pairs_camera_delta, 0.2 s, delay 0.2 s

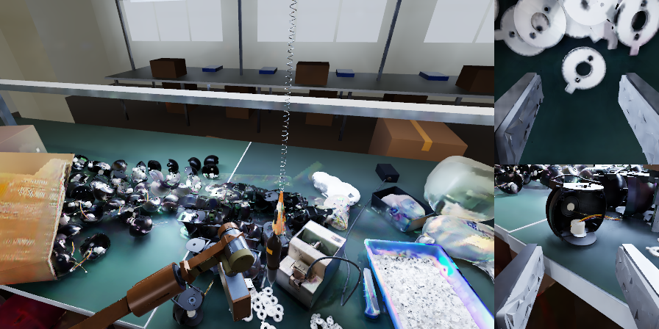R -78 444 497, -45 -34 82, 89 -23 39, 33. L -37 393 663, 1 86 51, 36 48 -80, 36. Base. Camera 713, -1 -86 -52

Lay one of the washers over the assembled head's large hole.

R: rotation rx=-0.1 ry=+0.0 rz=+0.0 grip=-1 | L: position x=-1 y=+10 z=+1 rotation rx=+0.3 ry=+0.4 rz=+0.4 | base forward=+0 left=+0 turn_left=+0.0
